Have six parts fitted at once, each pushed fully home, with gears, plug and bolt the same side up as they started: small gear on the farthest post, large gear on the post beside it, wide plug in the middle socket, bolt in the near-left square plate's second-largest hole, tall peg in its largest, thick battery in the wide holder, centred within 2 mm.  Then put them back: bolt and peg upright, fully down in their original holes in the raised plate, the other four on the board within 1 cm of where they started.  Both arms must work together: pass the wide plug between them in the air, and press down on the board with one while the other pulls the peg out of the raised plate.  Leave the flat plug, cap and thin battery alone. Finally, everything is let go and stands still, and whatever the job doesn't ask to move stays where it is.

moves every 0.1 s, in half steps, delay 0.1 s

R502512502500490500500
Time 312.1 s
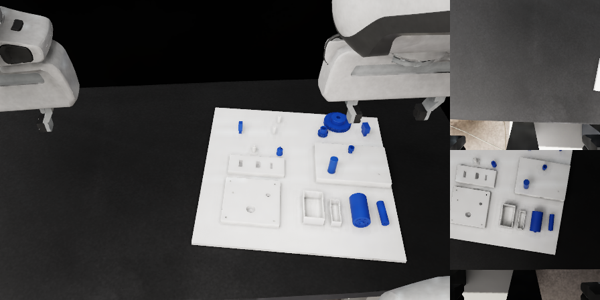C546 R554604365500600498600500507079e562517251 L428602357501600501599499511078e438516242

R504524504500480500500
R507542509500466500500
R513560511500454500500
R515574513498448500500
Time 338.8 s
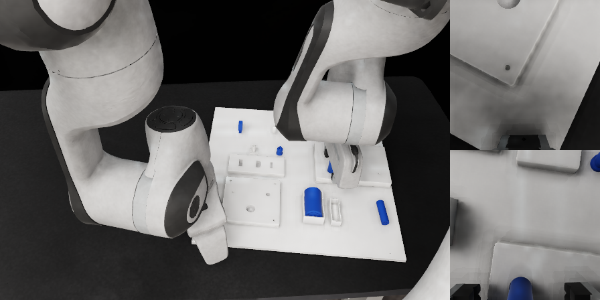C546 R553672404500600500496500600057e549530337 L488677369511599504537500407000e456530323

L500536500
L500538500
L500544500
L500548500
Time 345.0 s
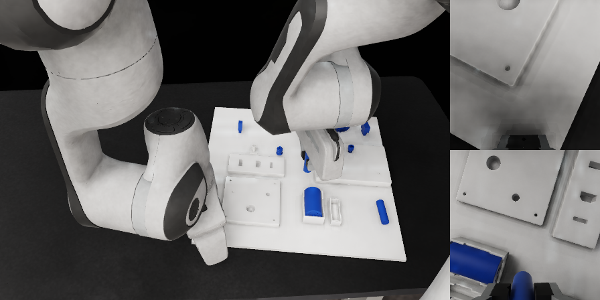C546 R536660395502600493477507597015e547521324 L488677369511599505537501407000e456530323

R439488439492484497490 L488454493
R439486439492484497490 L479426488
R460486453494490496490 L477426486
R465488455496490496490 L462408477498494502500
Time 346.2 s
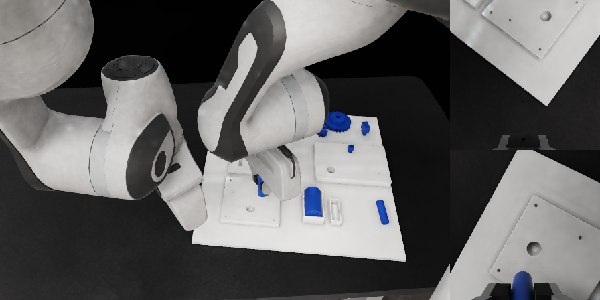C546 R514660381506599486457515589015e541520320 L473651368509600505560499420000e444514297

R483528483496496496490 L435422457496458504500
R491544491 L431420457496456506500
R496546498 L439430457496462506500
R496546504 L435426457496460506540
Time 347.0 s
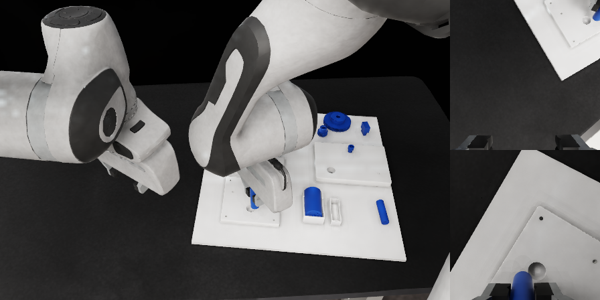C546 R512667379507598484455518588015e538524324 L458634365505600503585498448042e438510274

R496520506 L443436456496462506500
R496518504 L441434455498460506500
R496516502 L445438456498462504500
R496514502 L447444454496464504500
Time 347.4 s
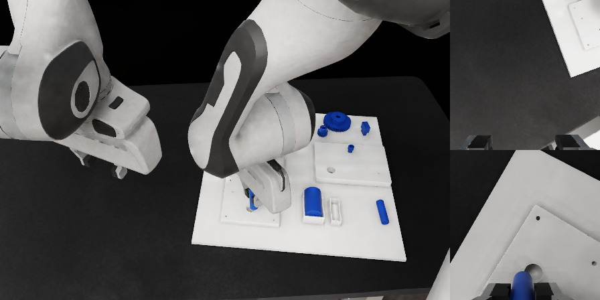C546 R512668380507598484455518588015e538524325 L450626364502600502593498464042e437510265

R496512500 L459456457498472504500
R496510500 L465460459498474504500
R498508500 L471466462498476502500
R498504500 L473470462498478502500
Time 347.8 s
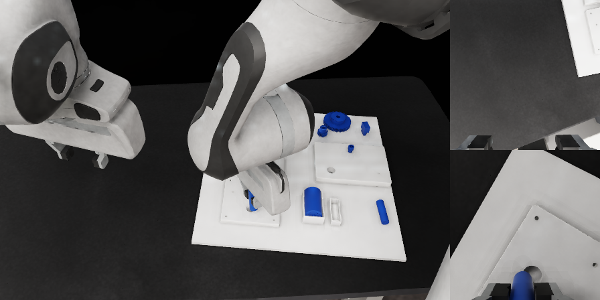C546 R512669380507598484456518588015e537525326 L446621362501600501596499473042e437511259

L475472464498480502500
L479472466498482502500
L485476467498486502500
R504500500 L488480469498490502500
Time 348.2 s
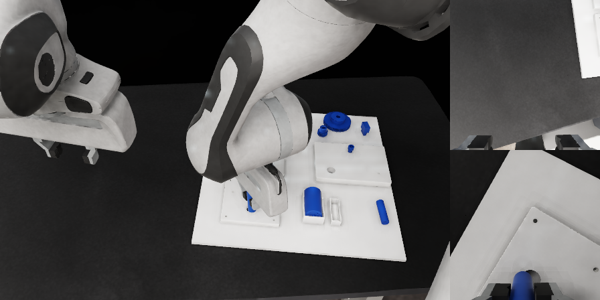C546 R511670380508598484456518588015e537525326 L444619361501600501598499479042e438512256

R504502500 L492484469498492502500
R504504500 L494486471498494502500
R502506500 L494488471498494502500
R502508500 L494488471498494502500
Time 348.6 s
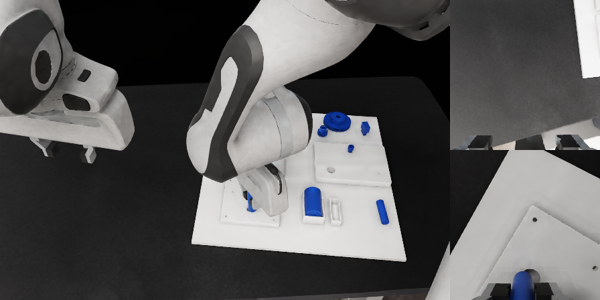C546 R511670380508598484456517588015e537525326 L443618361501600500598500480042e438512255

R502510500 L496488476
R502512500 L499490482
R502512500 L501494486
R502510500 L505498490
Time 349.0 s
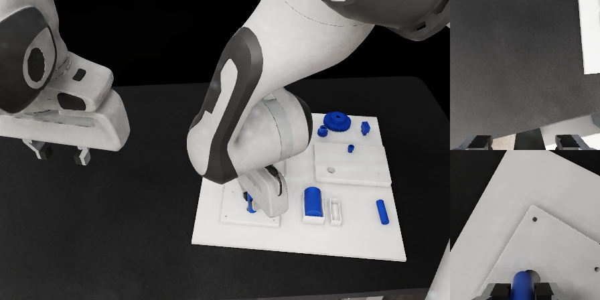C546 R511670380508598484456517588015e537526327 L442617358500600500598500483042e438513252

R502510500 L506502496
R502510500 L506504500
R502510500 L504504504
R502510500 L502502506
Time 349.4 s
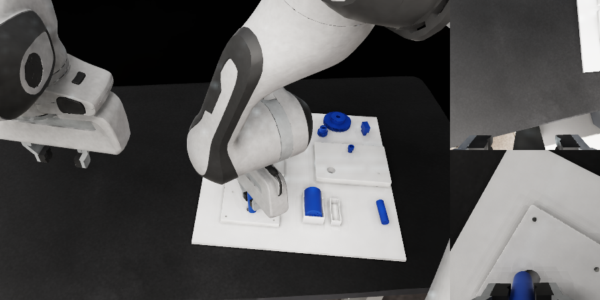C546 R511670380508599485456517588015e537526327 L443617357500600500598500482042e437514249

R502510500 L500502506
R502510500 L500502506
R502510500 L500502506
R502510500 L500502506
R502510500 L500502506
R502510500 L500502506
R502510500 L500502506
R502510500 L500502506
R502510500 L500502506
R502510500 L500502506
R502510500 L500502504
R502510500 L500500504
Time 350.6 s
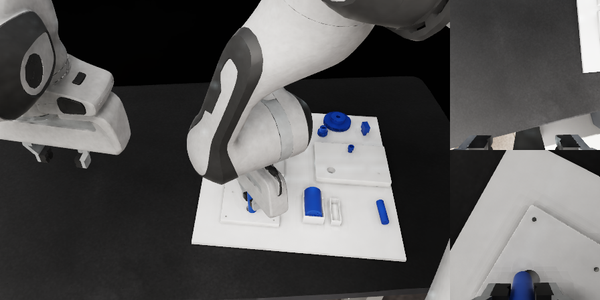C546 R511670380508599485456517588015e537526327 L442617357500600500598500482042e437513250

R502510500
R502510500
R502510500
R500510502
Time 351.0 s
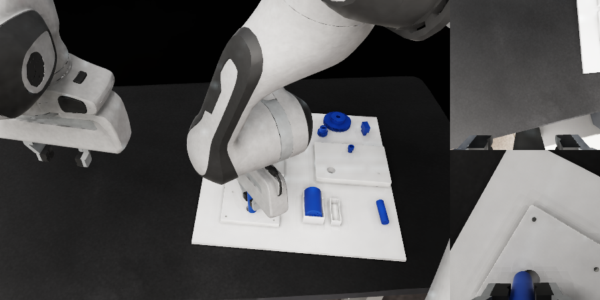C546 R511670380508599485456517588015e537526327 L443617358500600500598500482042e437513251

R500510504498500502490
R498510506
R497510508498502504490
R497510508498502506490
R497510508496502506490
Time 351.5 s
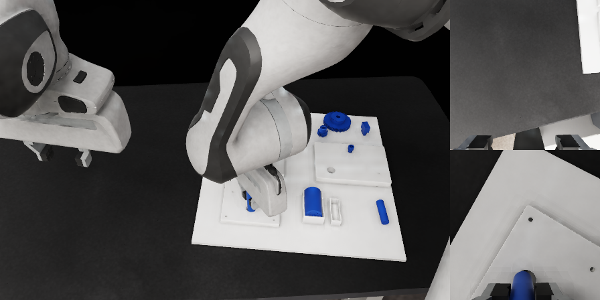C546 R511671381507599485456517588015e536526327 L443617358500600500598500482042e437513251

R498510506495502508490
R497508508495502508490
R497504510495502510490
R495504512495502510490
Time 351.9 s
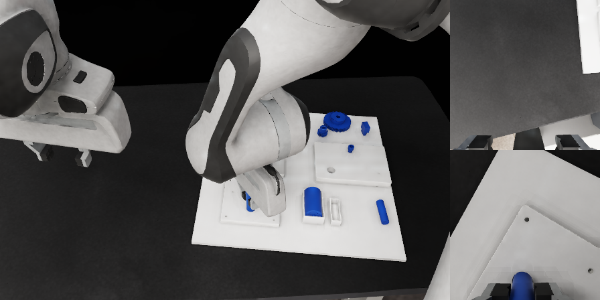C546 R511671381507599484456517588015e536527328 L443617358500600500598500482042e437513251

R495506512497500510490
R495506512499500512490
R495508510505500512490
R497508508509498515490
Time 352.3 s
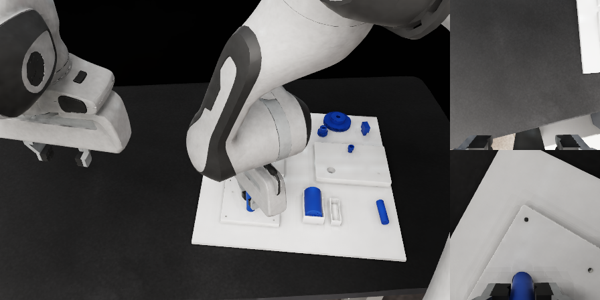C546 R511671381505599484457517589015e537527328 L443617358500600500598500482042e437513251

R498510506515498517490
R500510504517498517490
R500510502517500515490
R500510502513500513490
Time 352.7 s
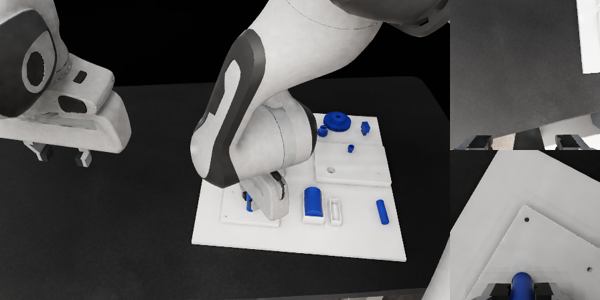C546 R511672381501600490456509589015e538526328 L443617358500600500598500482042e437513251

R502512500511500511490
R502510498507498511490
R502510498507498509490
R504512496505498508490
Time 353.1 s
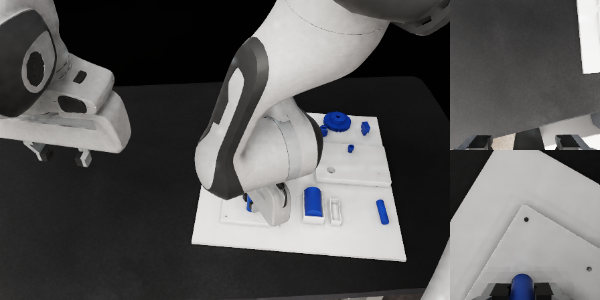C546 R511672381498600496456503590015e538526328 L442617358500600500598500482042e437513251

R504512496503498508490
R504510496502498506490
R504510496
R504510496
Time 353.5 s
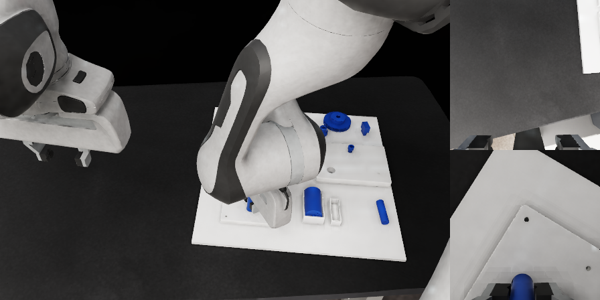C546 R511672381497600498456501590015e539526328 L442617358500600500598500482042e437513251

R504510496
R504510496
R504510496
R504510496
R502504498
R500496500
R500496500500498504515
R500496500500498504515
R500496500500498504515
hold
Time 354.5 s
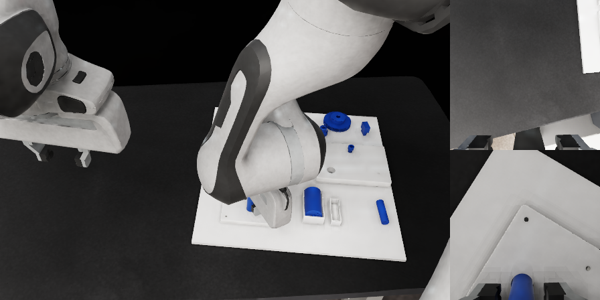C546 R511672381497600498456500590031e539526328 L442617358500600500598500482042e437513251

R500496500
R500496500
R502496500
R504480498
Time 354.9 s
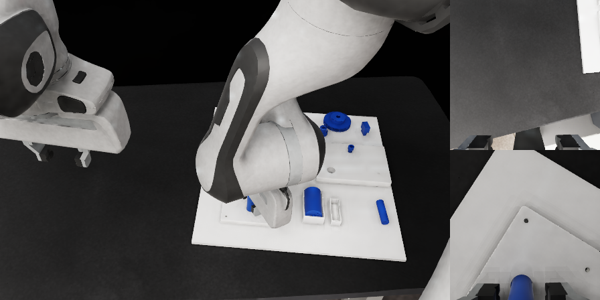C546 R511672381495600497455500589031e539526328 L442617358500600500598500482042e437513251

R504462494
R504438494
R503414492
R528410504498506500500
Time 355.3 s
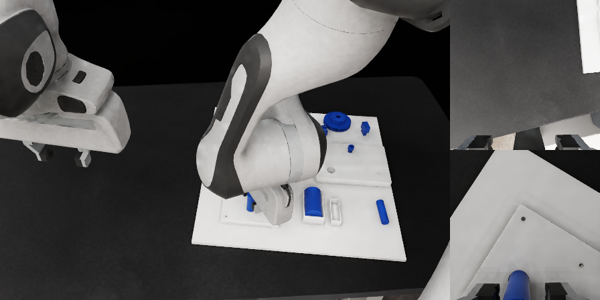C546 R511669382495600498455499589031e541524326 L442617358500600500598500482042e437513251

R553416516500514498500
R563434515500516498500
R577458520498518496500
R580476524498520496500
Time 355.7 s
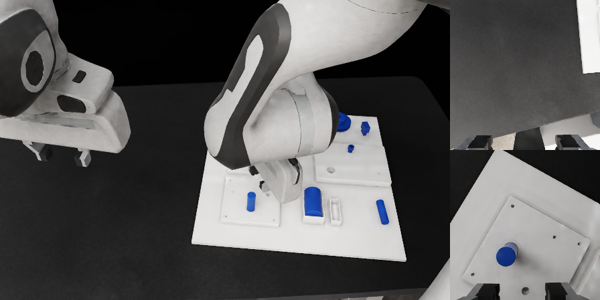C546 R517660387494600499461498592031e545520321 L442617358500600500598500482042e437513250

R586486531498520494500
R564488523498516496500
R562488529498516496500
R563488537496516496500
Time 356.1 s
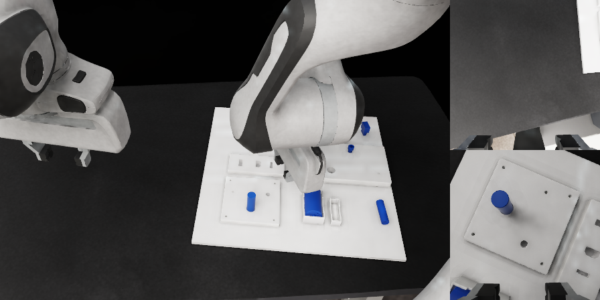C546 R528659392495600500470498596031e549520322 L442617358500600500598500482042e437513250

R573490544496518494500
R559494537496514496500
R563498539496516494500
R565502543496518494500
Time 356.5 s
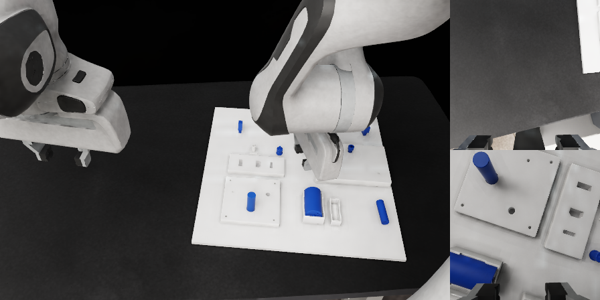C546 R538657398496600501479498598031e551520323 L442617358500600500598500482042e437513250

R574504550496520494500
R559504539496516494500
R563506541496518494514
R565504543496518494514
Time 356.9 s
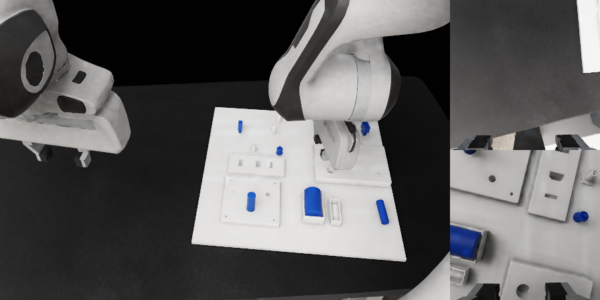C546 R548658404497600501487498599035e553522326 L442617358500600500598500482042e437513250

R572502550496522494509
R557502541496518494500
R561506543496520494500
R563512545496522494500
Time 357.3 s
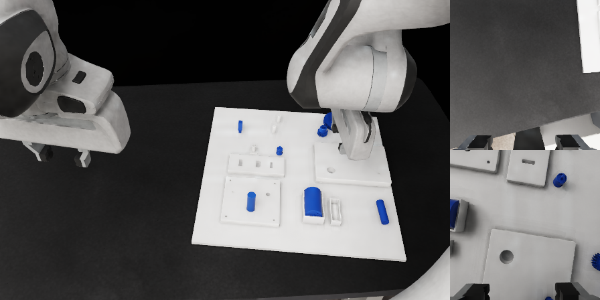C546 R557658410498600502495498600044e555524329 L442617358500600500598500482042e437513250

R553512538494520496500
R544524533494516496500
R530536528496514496500
R516546521496510496500
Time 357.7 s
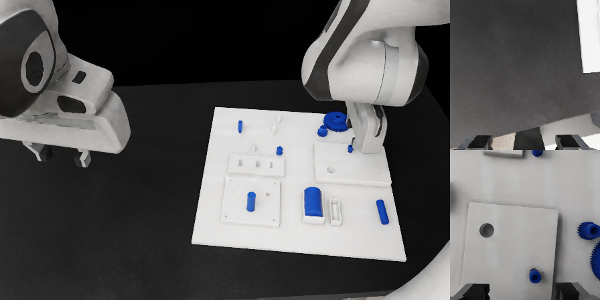C546 R565661415499600501501499600044e557528334 L442617358500600500598500482042e437513250

R507550515496508496500
R501542512498508498500
R499532512500508498500
R497522512500506498500
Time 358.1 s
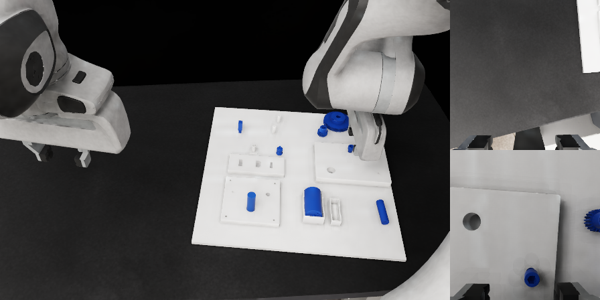C546 R566667416500600500502500600044e557531339 L442617358500600500598500482042e437513250

R497516512500506498500
R497514510500506500500
R497510510500506500500
R497510510500506500500
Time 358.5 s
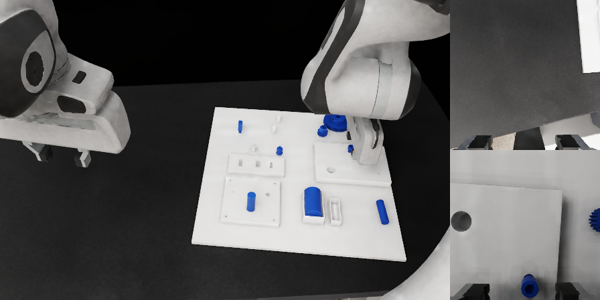C546 R566670416500600500502500600044e557533341 L442617358500600500598500482042e437513250

R497512510500506498500
R497514510
R497516508
R497512508
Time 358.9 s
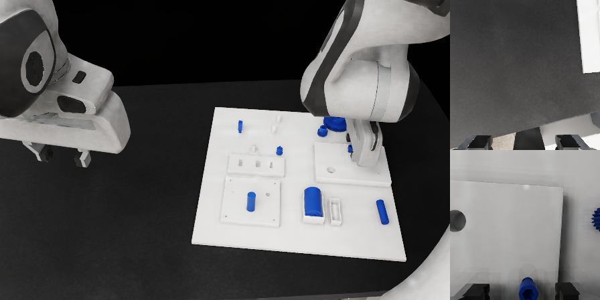C546 R566672417500600500502500600044e557534342 L442617358500600500598500482042e437513250

R497506508
R497502508
R495498508502506500500
R496498506
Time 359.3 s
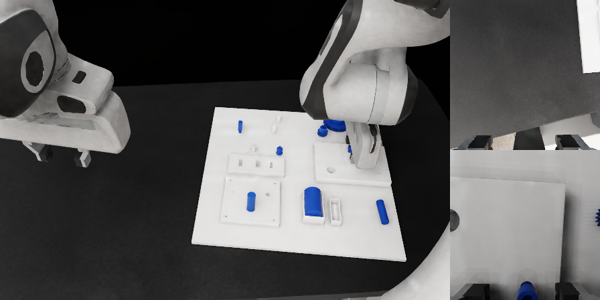C546 R566673417500600500504500600044e557535343 L442617358500600500598500482042e437513250

R498498504
hold
hold
hold
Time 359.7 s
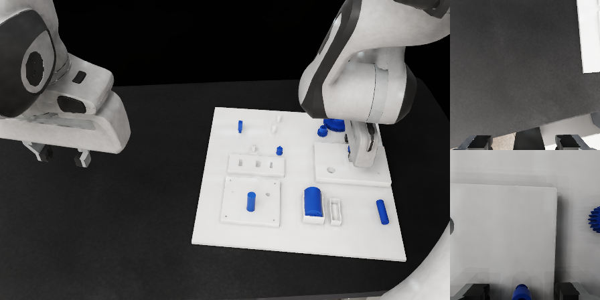C546 R566673418500600500505500600044e557535343 L442617358500600500598500482042e437513250

hold
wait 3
R500500500500500500460
R500500500500500500460
R500500500500500500472
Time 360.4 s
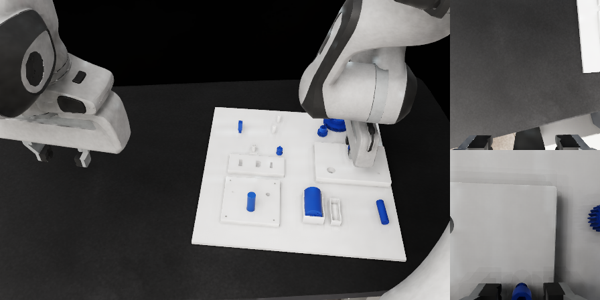C546 R566673418500600500505500600011e557535343 L442617358500600500598500482042e437513250

R500500500500500500489
R500500500500500500489
R500500500500498500489
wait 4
R500484496
R498468494
R498444494
R499420492
R476408476498494498490
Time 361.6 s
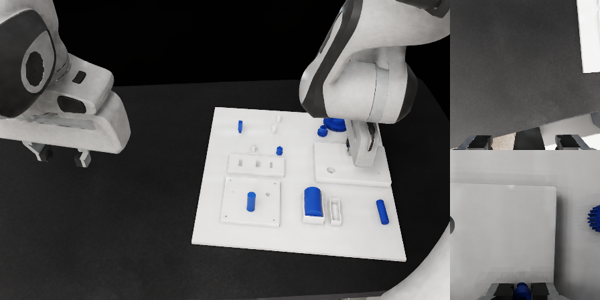C546 R566670418500600500505500600011e557533340 L442617358500600500598500482042e437513250

R455406460496488498490
R453422456496490498490
R439448437492488497490
R433470427490484497490
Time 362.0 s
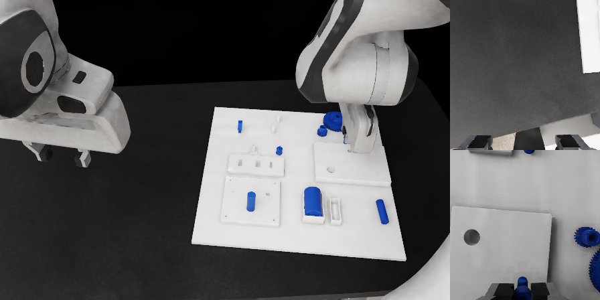C546 R560661416500600500499500600011e556528336 L442617358500600500598500482042e437513250

R426482418488482497490
R422486418488480497490
R420484418488480495490
R422480418488480495490
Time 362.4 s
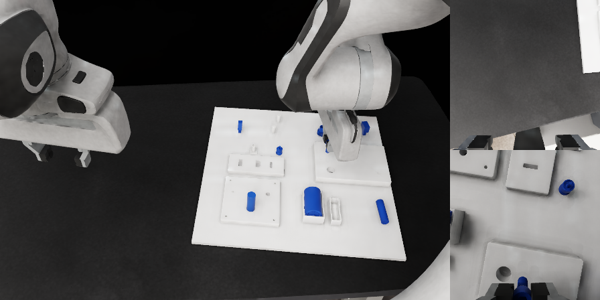C546 R548662408501600495488505599011e552526332 L442617358500600500598500482042e437513250

R424478418488482495490
R426476418488482497490
R428476418490482495490
R428478420490480495490
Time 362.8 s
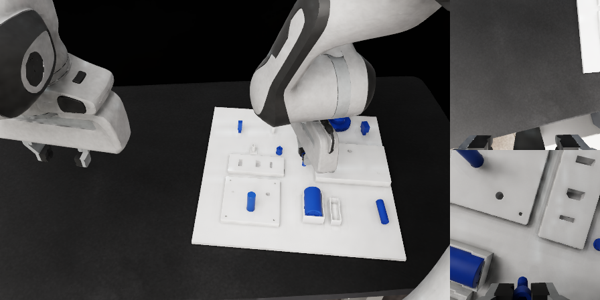C546 R535662399502599490478511597011e549524329 L442617358500600500598500482042e437513250

R428482420490480495490
R439484427490482495490
R452496440492486495490
R465508455494490496490
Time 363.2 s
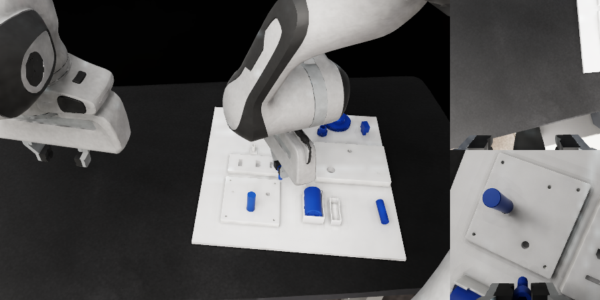C546 R523662391503599486468515594011e546523326 L442617358500600500598500482042e437513250

R484520471494494496490
R495530484496498494490
R503536492496500494490
R502536498
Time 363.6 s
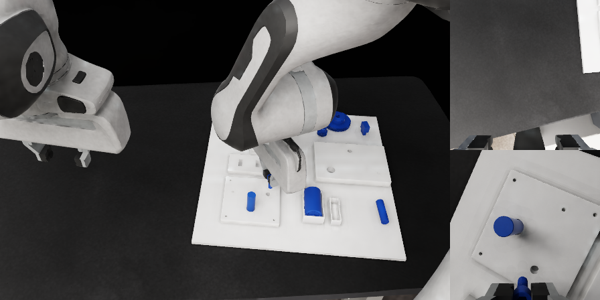C546 R521665388504599484465516592011e544524327 L442617358500600500598500482042e437513250

R500532504
R500526506
R500522506
R502514504
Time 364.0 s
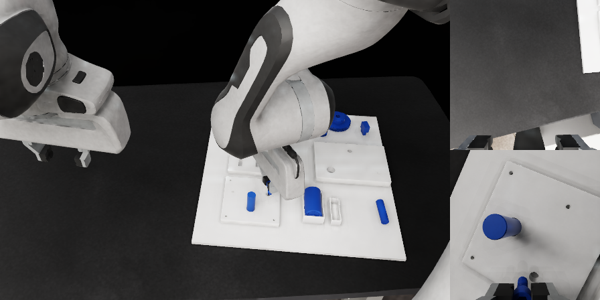C546 R520669388505598483465517592011e543526330 L442617358500600500598500482042e437513250

R502508502
R502504500
hold
R502504500
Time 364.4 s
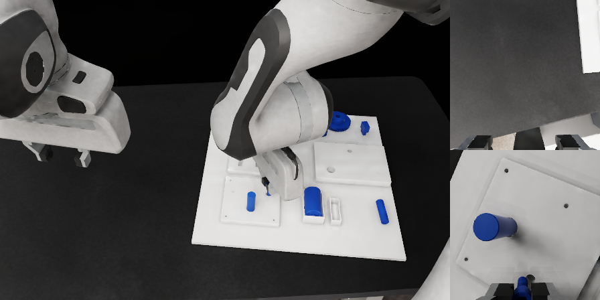C546 R520670389505598483465517592011e543527331 L442617358500600500598500482042e437513250

R502508498
R502510498
R502510500
R502510502
